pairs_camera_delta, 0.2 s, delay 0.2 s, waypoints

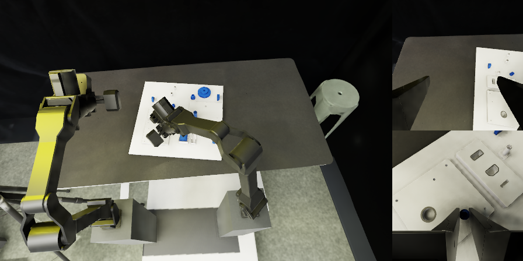R -135 -12 943, -39 6 92, 69 -65 33, 9. L -328 -111 738, -4 -35 93, 100 -5 3, 86. Camera 865, 0 -47 -88

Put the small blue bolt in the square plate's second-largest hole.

R: position x=+0 y=+0 z=-1 rotation rx=+0.0 ry=+0.0 rz=-0.3 grip=+23 | L: position x=+0 y=+0 z=+0
